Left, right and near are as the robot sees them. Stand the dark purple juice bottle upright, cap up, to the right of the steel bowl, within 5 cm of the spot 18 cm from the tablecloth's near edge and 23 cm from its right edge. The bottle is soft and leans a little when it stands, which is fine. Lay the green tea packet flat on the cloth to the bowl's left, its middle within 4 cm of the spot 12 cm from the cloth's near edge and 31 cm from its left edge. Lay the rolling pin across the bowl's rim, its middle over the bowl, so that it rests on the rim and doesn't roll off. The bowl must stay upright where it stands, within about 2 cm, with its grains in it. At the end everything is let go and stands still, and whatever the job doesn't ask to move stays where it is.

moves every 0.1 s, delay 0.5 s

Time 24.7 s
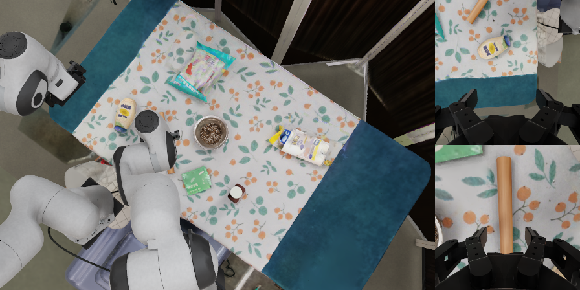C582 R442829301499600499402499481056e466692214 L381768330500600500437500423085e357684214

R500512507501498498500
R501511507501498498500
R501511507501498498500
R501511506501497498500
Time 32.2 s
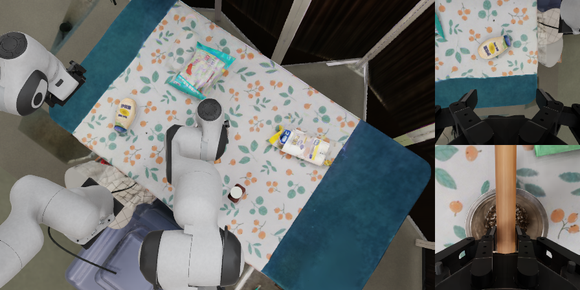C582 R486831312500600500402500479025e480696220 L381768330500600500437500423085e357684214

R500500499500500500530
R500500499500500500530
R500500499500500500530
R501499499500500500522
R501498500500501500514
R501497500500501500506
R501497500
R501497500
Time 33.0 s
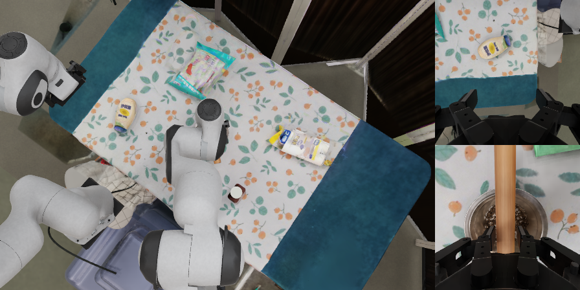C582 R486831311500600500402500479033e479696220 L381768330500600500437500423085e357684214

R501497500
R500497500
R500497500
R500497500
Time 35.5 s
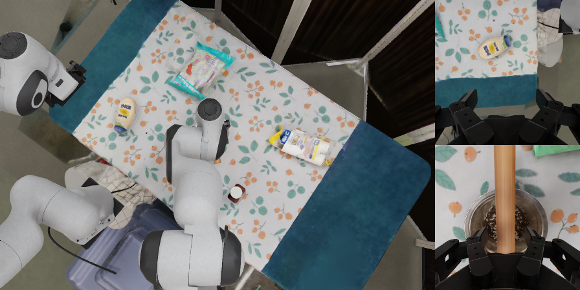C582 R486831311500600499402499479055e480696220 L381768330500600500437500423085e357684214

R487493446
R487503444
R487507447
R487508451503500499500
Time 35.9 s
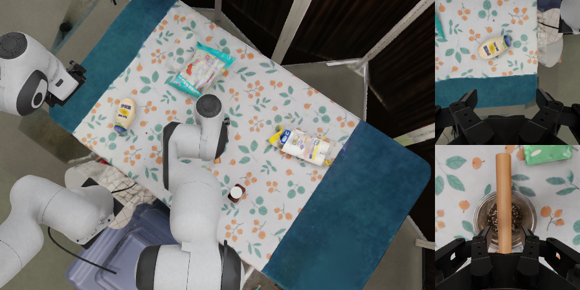C582 R485817310499600500402499479041e479690211 L381768330500600500437500423085e357684214

R487512454504499499500
R487515456504499499500
R487518457504499499500
R487522459504499499500
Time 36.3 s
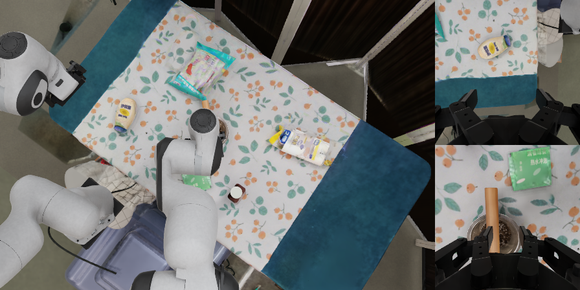C582 R481813295499600497402498479040e478683200 L381768330500600500437500423085e357684214

R487525460504499499500
R488524465504499499500
R490528475504499499500
R493530486504499499500
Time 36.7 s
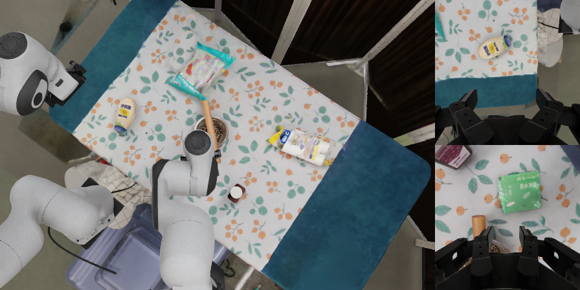C582 R478817283499600496402498480040e477680194 L381768330500600500437500423085e357684214

R495530494504499499500
R497531501503499499500
R497530505503499499500
R497527508503498499500
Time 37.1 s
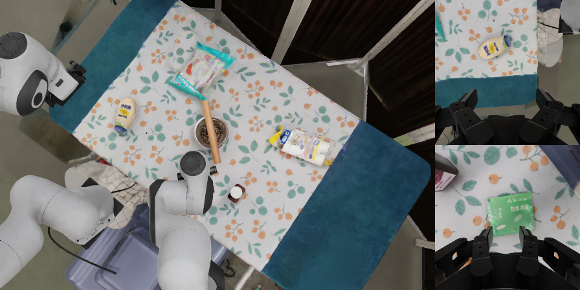C582 R475825268499600496402498480040e476679190 L381768330500600500437500423085e357684214

R497524508503498499500
R497519509503498499500
R497517510503498499500
R497516510503498499500
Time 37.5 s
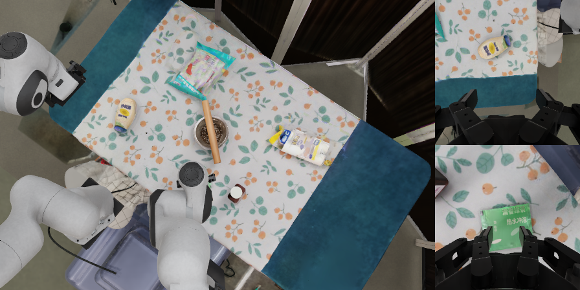C582 R474831264499600497402499480040e476680193 L381768330500600500437500423085e357684214

R497515510503498499500
R497515510502498499500
R498515511502498499500
R498513512503498499500
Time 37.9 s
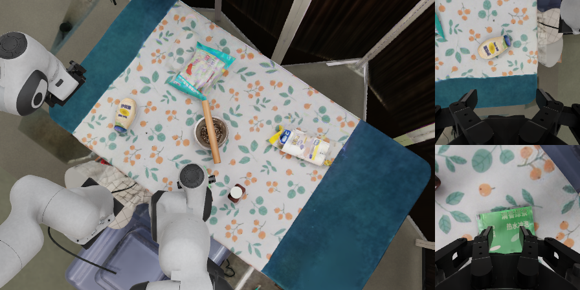C582 R474836263499600498402499481040e476682198 L381768330500600500437500423085e357684214

R498511513503498499500
R498509512503498499500
R498508512503498499500
R498507512503498499500
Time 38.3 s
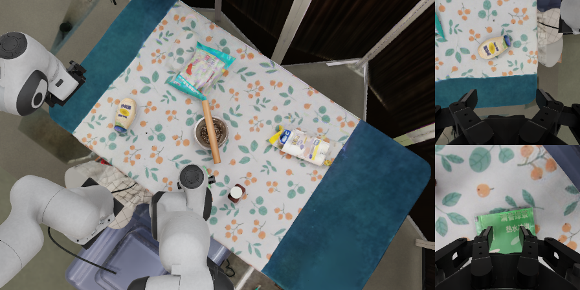C582 R474839263499600497402499481040e476683200 L381768330500600500437500423085e357684214

R498507512503498499500
R499507510
R499506507
R500504504
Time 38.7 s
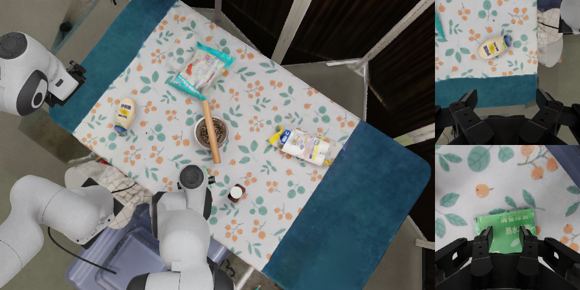C582 R474840263499600497402499481040e476684202 L381768330500600500437500423085e357684214

R501502502
hold
hold
hold
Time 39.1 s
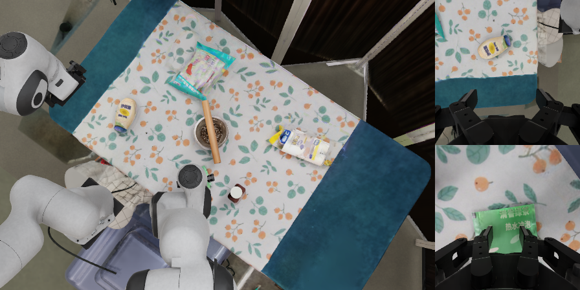C582 R473841265500600500402500479040e476684203 L381768330500600500437500423085e357684214

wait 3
R488501506
R474501514
R471501515
R462501518
R459500519
R462500516
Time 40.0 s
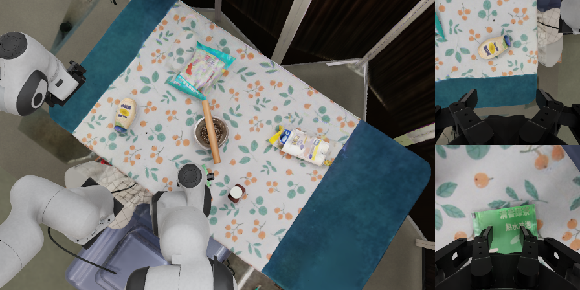C582 R473841266500600500402500479040e475685204 L381768330500600500437500423085e357684214

R460499517497500500500
R458499517497500500500
R462499515496500500500
R459499516496499500500
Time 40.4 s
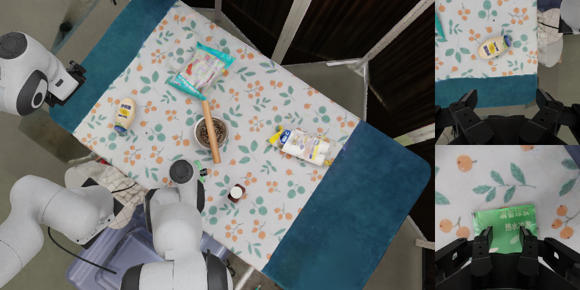C582 R466842271500600502402501479040e473687207 L381768330500600500437500423085e357684214

R460499516496499500500
R461499515497500500500
R470499509497500500500
R474499507497500500500
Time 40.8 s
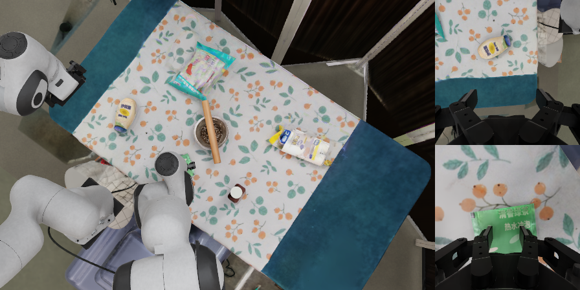C582 R455842277500600503402501479040e468689209 L381768330500600500437500423085e357684214

R478499505497500500500
R479499504497500500500
R479499503497500500500
R481499502496499500500
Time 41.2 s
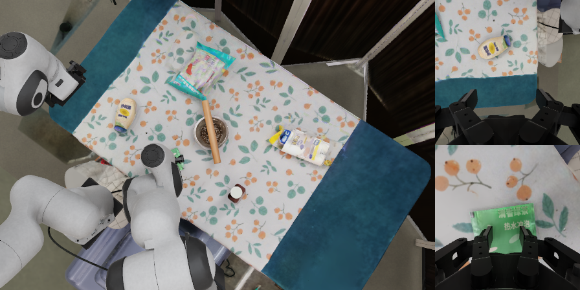C582 R445842283500600503402501479040e464691212 L381768330500600500437500423085e357684214

R482498501496499500500
R483498500496499500500
R483498500497500500500
R483498500
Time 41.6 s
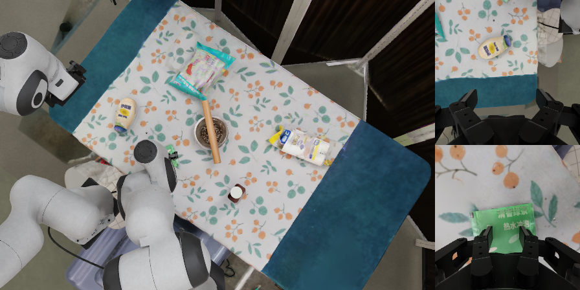C582 R440842285500600503402501479040e462693213 L381768330500600500437500423085e357684214

R485498498
R488498497497500500500
R491498496497499500500
R493498495497499500500
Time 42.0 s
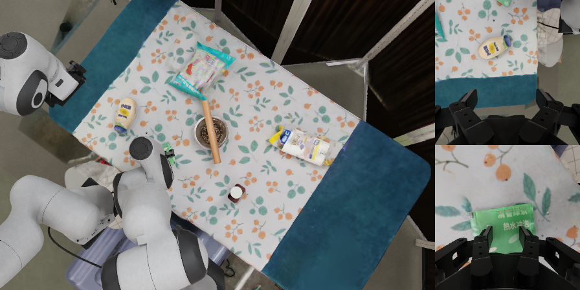C582 R437842287500600502402501479040e461694214 L381768330500600500437500423085e357684214

R493498495497499500500
R493498495497499500500
R493498495497500500500
R493498495497500500500
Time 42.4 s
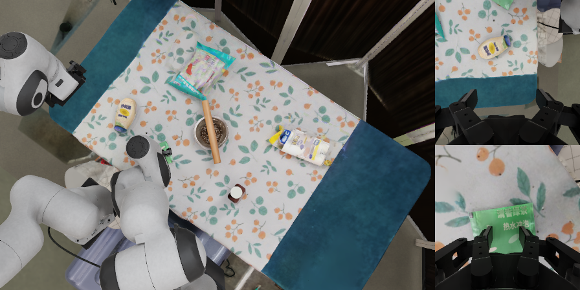C582 R435842288500600503402501479040e460694215 L381768330500600500437500423085e357684214

R495498495
R498498496
R500498497
R502498498
R502499499
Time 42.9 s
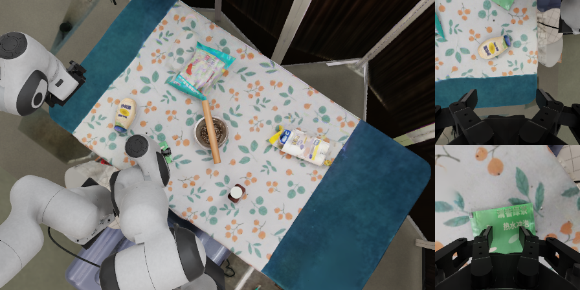C582 R434842288500600502402501479040e460694215 L381768330500600500437500423085e357684214

R502499499
R502499499
R502499499
R502499499
